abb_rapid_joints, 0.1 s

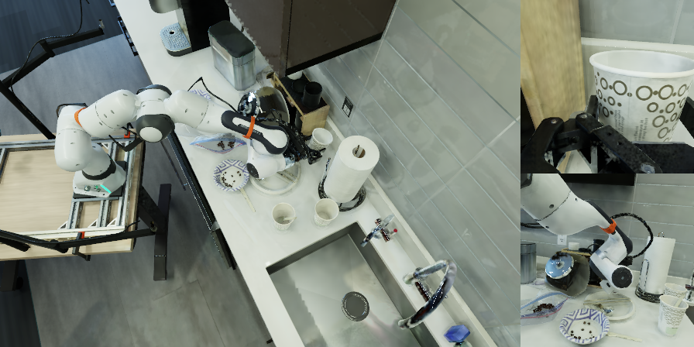R joints 7 58 -13 -70 124 140 51, 910 50 83, 82 49 -29, 51 -86 0, 77. Camera 625 -707 1307, 2 46 -89, 100 -6 0
MoveAbsJ [7.0,57.9,-13.4,-69.5,123.6,140.5,50.7], vmax, fine, tool0;
g_MoveTo 77.4;

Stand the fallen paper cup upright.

MoveAbsJ [6.6,59.2,-13.5,-68.1,124.0,140.1,50.5], vmax, fine, tool0;
g_MoveTo 76.6;
